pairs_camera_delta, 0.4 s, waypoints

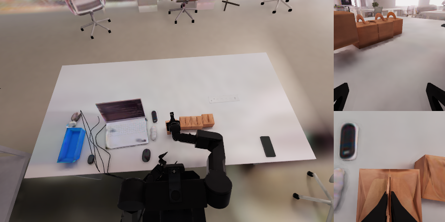R 42 100 1243, -8 -13 99, 99 -15 6, 4. L 35 364 1220, 68 -60 41, 73 61 -32, 99. Camera 1311, -2 -45 -89

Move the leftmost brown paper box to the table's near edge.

R: position x=+13 y=+63 z=-31 rotation rx=+0.1 ry=-3.7 rz=-7.8 grip=-4 | L: position x=+0 y=+0 z=+0
